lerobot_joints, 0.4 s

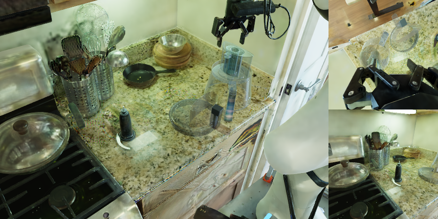R joints -17 -10 -8 -124 0 114 -4, 452 -206 297, -1 3 -100, 35 93 3, 85. Camera -137 531 797, 60 -45 -66, -60 -80 0
{"j1.pos": -16.8, "j2.pos": -9.6, "j3.pos": -8.0, "j4.pos": -123.9, "j5.pos": 0.0, "j6.pos": 113.8, "j7.pos": -4.2, "grip.pos": 97}

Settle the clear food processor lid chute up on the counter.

{"j1.pos": -16.7, "j2.pos": -16.7, "j3.pos": -1.8, "j4.pos": -134.1, "j5.pos": -0.8, "j6.pos": 117.7, "j7.pos": 24.3, "grip.pos": 97}
